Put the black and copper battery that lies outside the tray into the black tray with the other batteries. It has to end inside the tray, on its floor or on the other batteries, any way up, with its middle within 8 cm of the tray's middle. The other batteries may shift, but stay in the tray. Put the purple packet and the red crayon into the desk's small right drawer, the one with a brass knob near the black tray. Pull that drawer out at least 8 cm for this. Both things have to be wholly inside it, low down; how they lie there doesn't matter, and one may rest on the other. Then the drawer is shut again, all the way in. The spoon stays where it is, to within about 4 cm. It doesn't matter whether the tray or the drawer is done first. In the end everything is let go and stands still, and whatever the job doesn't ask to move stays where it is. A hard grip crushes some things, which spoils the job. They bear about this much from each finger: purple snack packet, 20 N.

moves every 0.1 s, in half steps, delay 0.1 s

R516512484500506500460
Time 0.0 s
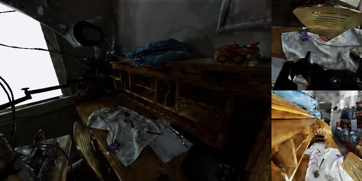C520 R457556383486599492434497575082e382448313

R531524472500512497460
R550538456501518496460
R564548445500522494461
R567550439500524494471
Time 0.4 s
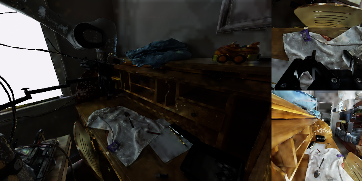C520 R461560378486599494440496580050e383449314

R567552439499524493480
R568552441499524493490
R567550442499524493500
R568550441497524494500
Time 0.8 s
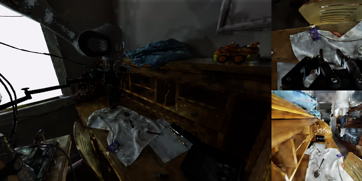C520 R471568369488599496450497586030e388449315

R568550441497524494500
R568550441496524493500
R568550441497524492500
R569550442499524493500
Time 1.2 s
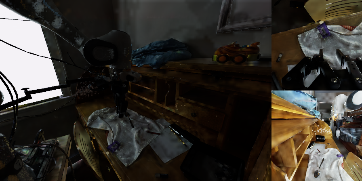C520 R480575361490599497460498592030e394450316

R568550441499524493500
R569550439497526494500
R572550439497526494500
R575548442497524494500
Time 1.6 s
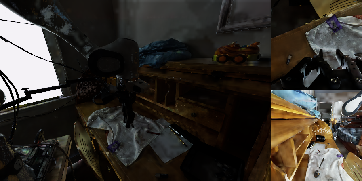C520 R489583352492600499472499596030e402451317

R578548442497524494500
R579550444497524494500
R579550444497524494500
R579550444497524494500
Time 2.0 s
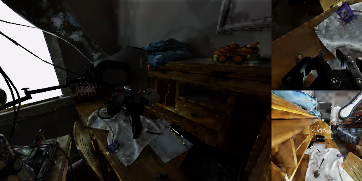C520 R498590343494600500484499599030e410454318

R579552444497524494500
R579550444499524496500
R579550446499524496500
R576548449500524494500
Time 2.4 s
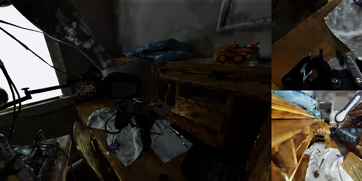C520 R507597334497600499495501600030e419457318

R569544459501522496500
R559538466501520496500
R545524480501514499500
R541518484501512499500
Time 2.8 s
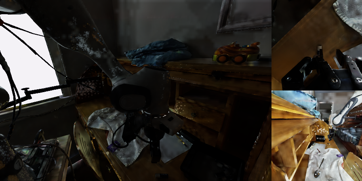C520 R514603327498600499504501600030e426461318

R535514487503512497500
R534514486503512497500
R531514486503510497500
R528512486500510497500
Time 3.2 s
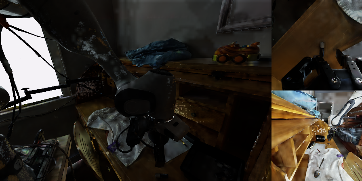C520 R517605325499600499508501600030e429463318

R528512489500508497500
R528512489501508499500
R528512489501508499500
R524508490503508497500
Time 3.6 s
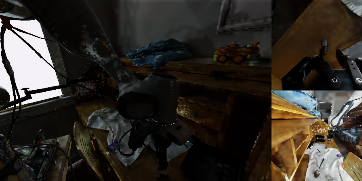C520 R519606324499600499510501599030e431464318

R520506494501506499500
R516502499
R514500500
R514500500
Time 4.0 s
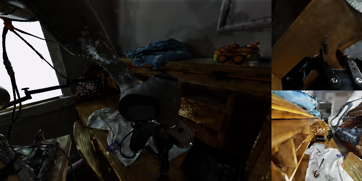C520 R520607323499600499511501599030e432465318

R511500500
R511502500
R507502499
R504502499
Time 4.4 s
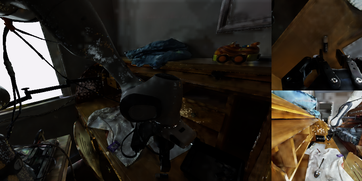C520 R522607323500600500513500599030e432466318

hold
hold
hold
hold
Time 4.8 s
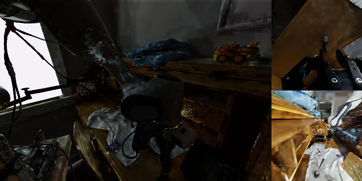C520 R522607323500600500513500599030e433467318

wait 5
R493522499500498500500
R490540499
R487554499500496500500
R492548500
R494544500503494497500
R497538503501494496500
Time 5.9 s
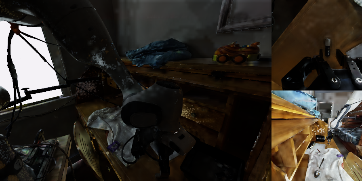C520 R520614323498600499513501599030e436469319

R499532501501494496500
R499528501501496496500
R500526503
R500524503
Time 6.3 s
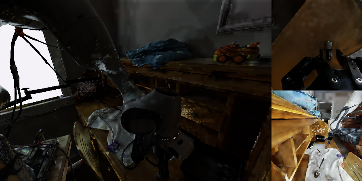C520 R520618323499600499513501599030e438471319

R500524503503494497500
R500524503503494497500
R501518501
R504512501
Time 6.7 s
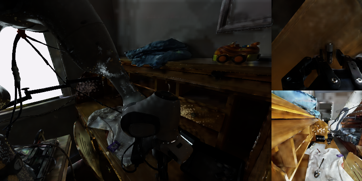C520 R519621323498600500512500599030e439472319

R506506503
R506504503
R506504503
R506504503
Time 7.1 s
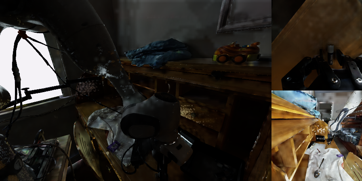C520 R520621322499600500512500599030e440472319

R503504503
hold
hold
hold
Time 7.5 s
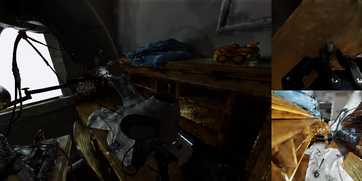C520 R520622323500600501510499599030e440473319

hold
hold
hold
R497498500500500500470
R497498500500500500470
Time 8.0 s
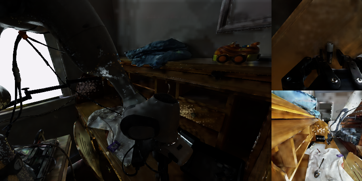C520 R520622323500600501510499599027e440473319

R497498500500500500474
R497498500500500500483
R497498500500500500487
R497498500500500500487
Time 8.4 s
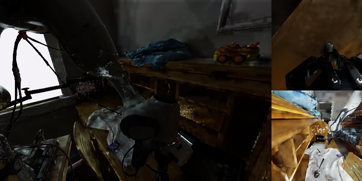C520 R520622323500600501510499599014e439472319

R497498500500500500487
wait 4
R497474500
R497452500
R499426499
R496408499
R494426497
R492450494
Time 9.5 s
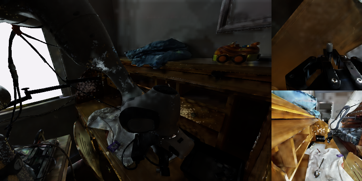C520 R521612324502600502510498599014e436469318

R490476493
R490492493496500504490
R493498493496500504490
R497498494
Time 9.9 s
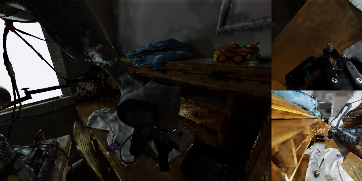C520 R520610323501600502511498599014e433466317

R500496497
R503496500
R504496501
R504496501
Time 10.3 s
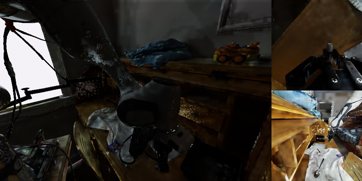C520 R520609323500600501510499600014e433466318

R504496501
R504498499
R504500499
hold
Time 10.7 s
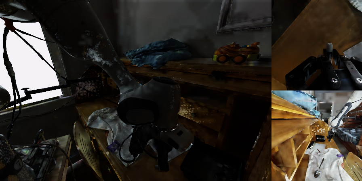C520 R520609323500600500510500599014e432466318

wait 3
R521484501501492493490
R542466503504482484490
R568450503507472476490
R583440502511464469490
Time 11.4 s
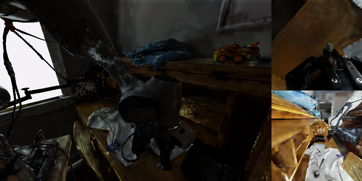C520 R525605323505600501505499600014e432465317

R591442497513464470490
R592450493514468472490
R595458493513470473490
R569476496510480482490
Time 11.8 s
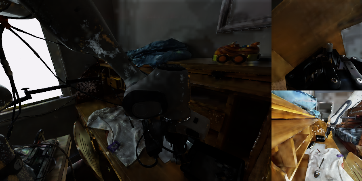C520 R537596322517598507487495599014e432465314

R575490499509478480490
R586502499510476479490
R595506499511474477490
R600528496511478477490
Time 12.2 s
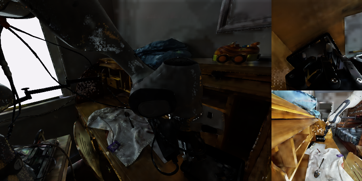C520 R547593322524596512476494597014e435467311

R603546496511480477490
R583548499509486483490
R568562503507490487490
R555566507506494492490
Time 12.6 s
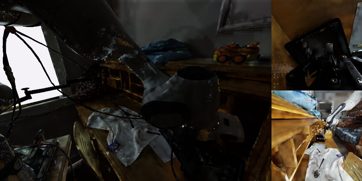C520 R557598321529594517468493594014e441474308

R549564510506498492490
R542552509506498492490
R535546507504500493490
R530540504504500493490
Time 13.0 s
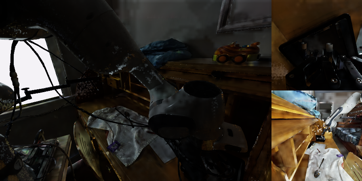C520 R561606322529594518467493594014e447480307

R527534504504500493490
R524530504504500493490
R521528504504500493490
R521528504503498492490
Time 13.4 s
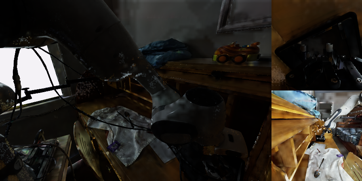C520 R562610322529594518467492594014e449483307

R521528504503498492490
R518528504504500493490
R517522503503500494490
R517514503503500494490
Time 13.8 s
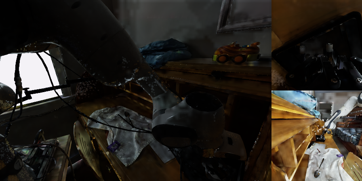C520 R563613323529594518467492594014e450485307

R517510500503500494490
R516508501501500493490
R513508501503500494490
R513508501503500494490
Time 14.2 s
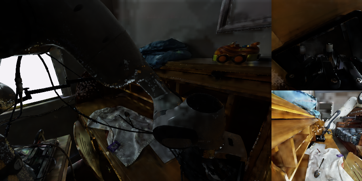C520 R563613323530594518467492594014e451486307

R510508501503500494490
R508506500
R506504500
hold
